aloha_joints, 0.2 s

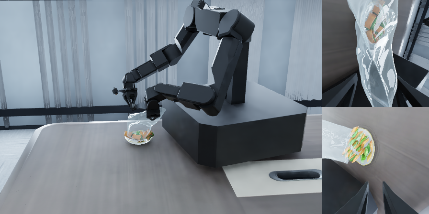R joints -9 44 22 -61 -85 28 68, 341 -351 149, 7 65 -75, 12 -76 -64, 22. L joints 35 -23 -66 93 92 36 -57, 330 -11 215, -18 -60 -78, -12 -77 62, 58. Camera 896 1689 906, -32 -88 -34, -94 34 0
[0.603, -0.405, -1.156, 1.624, 1.614, 0.624, -0.994, 0.58, -0.163, 0.774, 0.392, -1.060, -1.479, 0.486, 1.182, 0.22]

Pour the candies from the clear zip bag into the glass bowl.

[0.704, -0.297, -1.252, 1.692, 1.544, 0.883, -1.034, 0.17, -0.163, 0.774, 0.392, -1.060, -1.479, 0.486, 1.182, 0.22]
